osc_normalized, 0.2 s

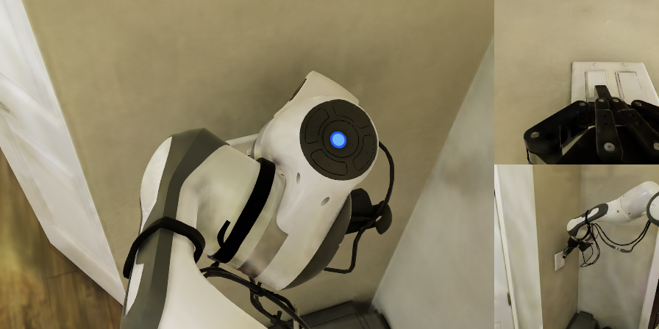R 652 72 358, 46 26 -85, -50 87 -1, 0. Camera 158 -9 1099, 55 11 -83, 22 -98 1

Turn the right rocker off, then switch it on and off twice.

[0.032, 0.019, -0.006, 0.005, 0.000, -0.001, 1.00]
